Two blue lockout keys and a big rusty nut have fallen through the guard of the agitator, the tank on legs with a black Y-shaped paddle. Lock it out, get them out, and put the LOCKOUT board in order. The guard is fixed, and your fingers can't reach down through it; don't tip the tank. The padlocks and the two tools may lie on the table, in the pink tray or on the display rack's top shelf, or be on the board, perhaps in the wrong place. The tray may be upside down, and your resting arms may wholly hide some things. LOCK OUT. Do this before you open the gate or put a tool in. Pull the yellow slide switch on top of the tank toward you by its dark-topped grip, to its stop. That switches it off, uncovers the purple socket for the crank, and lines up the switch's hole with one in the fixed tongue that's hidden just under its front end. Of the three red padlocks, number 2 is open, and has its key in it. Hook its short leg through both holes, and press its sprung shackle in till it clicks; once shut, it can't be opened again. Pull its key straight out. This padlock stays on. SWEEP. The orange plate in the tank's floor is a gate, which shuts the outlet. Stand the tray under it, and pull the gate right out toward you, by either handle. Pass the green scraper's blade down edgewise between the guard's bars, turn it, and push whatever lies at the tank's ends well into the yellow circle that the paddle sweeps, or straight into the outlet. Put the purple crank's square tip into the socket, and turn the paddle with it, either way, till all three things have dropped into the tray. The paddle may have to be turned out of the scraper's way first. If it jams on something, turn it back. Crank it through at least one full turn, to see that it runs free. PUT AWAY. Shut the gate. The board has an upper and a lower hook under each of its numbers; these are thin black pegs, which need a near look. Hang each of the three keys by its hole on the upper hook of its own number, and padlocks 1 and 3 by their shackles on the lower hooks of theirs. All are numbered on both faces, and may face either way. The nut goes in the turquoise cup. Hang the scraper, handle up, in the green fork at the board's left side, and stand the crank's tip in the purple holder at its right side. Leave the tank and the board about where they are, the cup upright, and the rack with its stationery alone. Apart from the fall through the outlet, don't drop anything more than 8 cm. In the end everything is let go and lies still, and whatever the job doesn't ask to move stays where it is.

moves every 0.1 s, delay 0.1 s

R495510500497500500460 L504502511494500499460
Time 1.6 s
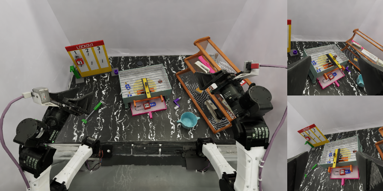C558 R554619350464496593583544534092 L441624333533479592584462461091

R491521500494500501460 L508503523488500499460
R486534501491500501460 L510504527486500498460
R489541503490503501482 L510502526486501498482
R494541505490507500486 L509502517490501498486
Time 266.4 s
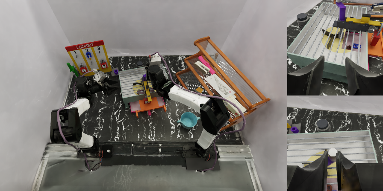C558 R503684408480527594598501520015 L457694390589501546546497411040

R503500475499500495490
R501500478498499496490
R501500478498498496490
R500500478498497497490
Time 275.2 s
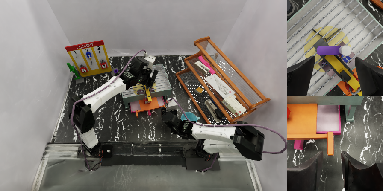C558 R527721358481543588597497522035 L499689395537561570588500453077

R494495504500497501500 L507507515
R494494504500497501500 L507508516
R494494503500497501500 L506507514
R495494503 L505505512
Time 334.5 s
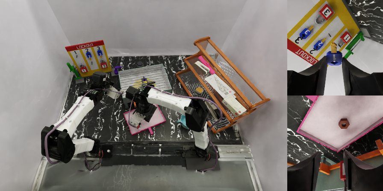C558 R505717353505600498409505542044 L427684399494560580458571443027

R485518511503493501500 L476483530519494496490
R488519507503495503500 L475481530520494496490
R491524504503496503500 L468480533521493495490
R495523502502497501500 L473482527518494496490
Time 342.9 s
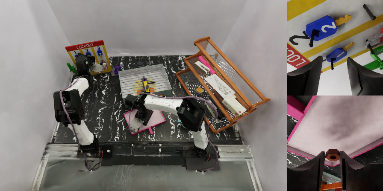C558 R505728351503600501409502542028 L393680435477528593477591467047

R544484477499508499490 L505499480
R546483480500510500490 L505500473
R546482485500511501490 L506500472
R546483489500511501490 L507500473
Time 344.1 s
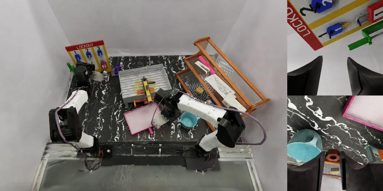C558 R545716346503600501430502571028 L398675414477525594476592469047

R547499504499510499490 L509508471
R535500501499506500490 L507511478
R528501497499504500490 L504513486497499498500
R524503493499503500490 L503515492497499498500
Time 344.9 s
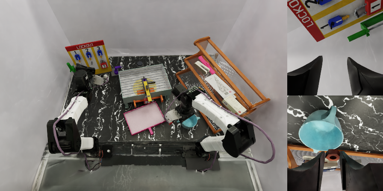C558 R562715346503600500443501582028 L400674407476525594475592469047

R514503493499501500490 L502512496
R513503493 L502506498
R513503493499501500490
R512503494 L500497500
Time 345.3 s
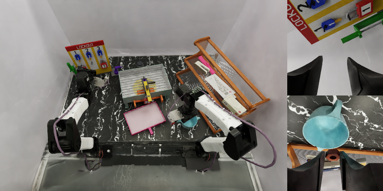C558 R565715345503600501445501584028 L400678406477528593477591467047

R509504495 L499496500
R506504496 L499496500
R505504496 L499497500
R504503497 L499497501
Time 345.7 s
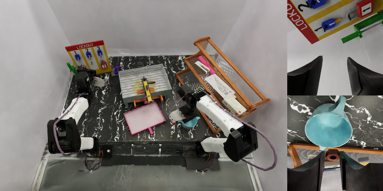C558 R566715344503600500446501584028 L401678406477527593477592467047

R504503497 L499498501
R503502497
R502502498
hold
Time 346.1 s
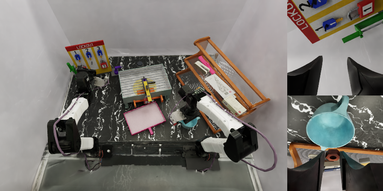C558 R568715343504600500445502584028 L401677406477527594477592468047

hold
hold
hold
R499511497
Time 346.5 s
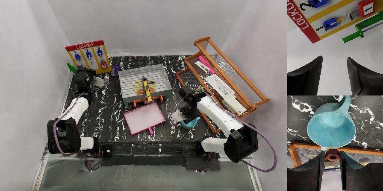C558 R568716343504600500445502583028 L400677406477526594477592468047

R499522494
R498529495
R495528501502501502490
R492517508504502503490
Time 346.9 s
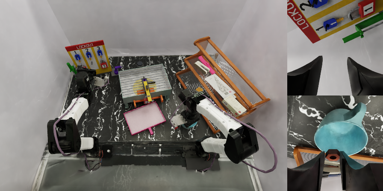C558 R570723339506600495445508583028 L400677406477526594477592468047

R491515511505502503490
R491514510504502503490
R493516508503502502490
R493512506502501502490
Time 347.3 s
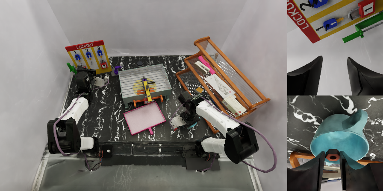C558 R570727340505600497445505583028 L400677406477526594477592468047

R493510507503501502490
R493510507503501502490
R494511506
R494512505
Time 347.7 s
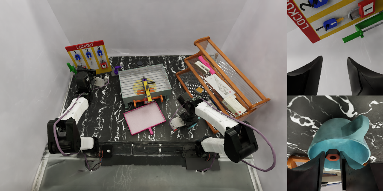C558 R569730340504600498445504583028 L400677406477526594477592468047

R494511506
R494509506
R494506506
R494504505
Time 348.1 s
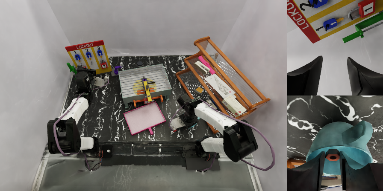C558 R569732340504600498445504584028 L401677406477526594477592468047

R494503505
R495503504
R495502503
R497501502
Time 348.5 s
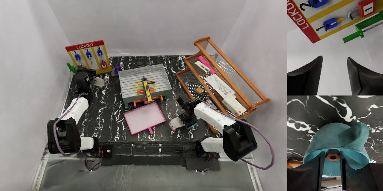C558 R568733341503600499445503584028 L401677406477526594477592468047

R498500501
hold
hold
hold
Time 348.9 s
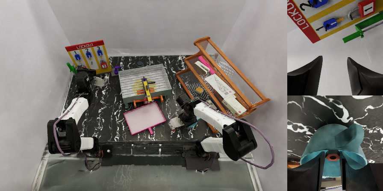C558 R568733342503600500446502584028 L401677406477526594477592468047

R500500499499500499514
R500500499499500499510
R500500499499500499510
hold
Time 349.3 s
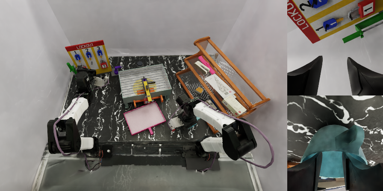C558 R568733341503600499446503584039 L401677406477527594477592468047

hold
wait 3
R501486501
R501474501
R500462502
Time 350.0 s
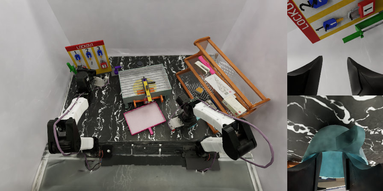C558 R568732341504600498446504584039 L401677406477527594477592468047

R501456501
R504457502
R507458502
R509461506
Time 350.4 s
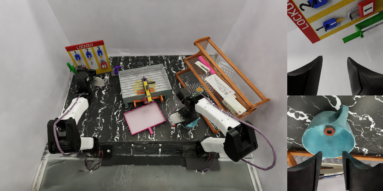C558 R566719344502600501446501584039 L401677406477527594477592468047

R510462510
R509475506497499498500
R507487501497498498500
R506496496498497499500
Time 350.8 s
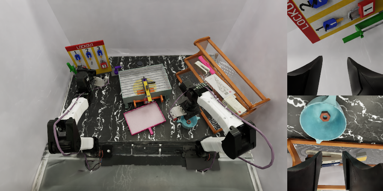C558 R567710347502600500448501585039 L401677406477527594477592468047

R506498497498498499500
R504498499
R504498500
R503498501
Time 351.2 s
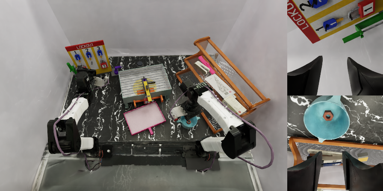C558 R568710346503600498447503585039 L401677406477527594477592468047

R502498501
R500498502
R499498501
R499498501
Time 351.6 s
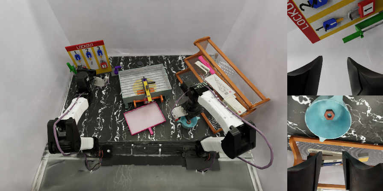C558 R569709347503600498446503584039 L401677406477527594477592468047

hold
hold
hold
hold
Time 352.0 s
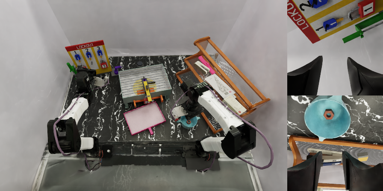C558 R569709347503600498446503584039 L401677406477527594477592468047

hold
hold
hold
hold
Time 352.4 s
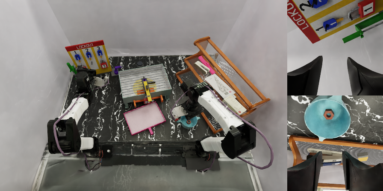C558 R569709347503600498446503584039 L401677406477527594477592468047

hold
hold
hold
hold
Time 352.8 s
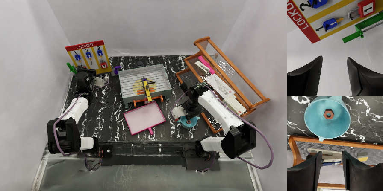C558 R569709347503600498446503584039 L401677406477527594477592468047

done
